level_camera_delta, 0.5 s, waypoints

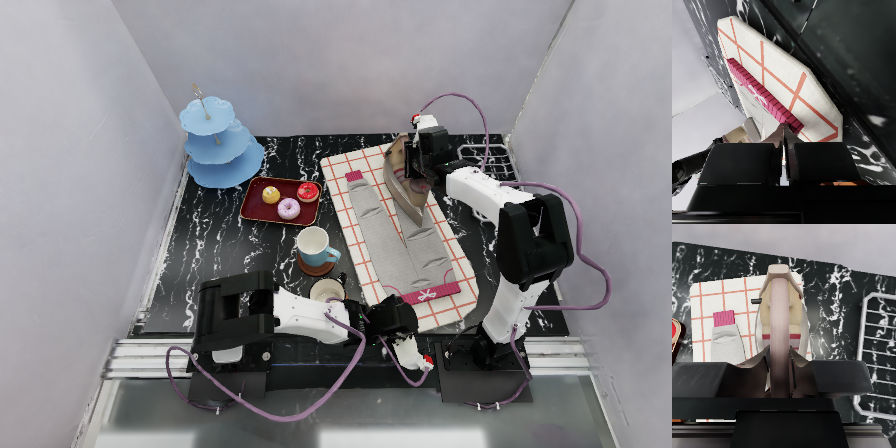R 200 723 625, -13 58 81, 99 -1 16, 26. L 143 807 244, 61 71 35, -62 70 -35, 0. Camera 850, -2 86 51, 100 3 0

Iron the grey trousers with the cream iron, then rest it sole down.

R513516390491498499474 L499503498498501501500
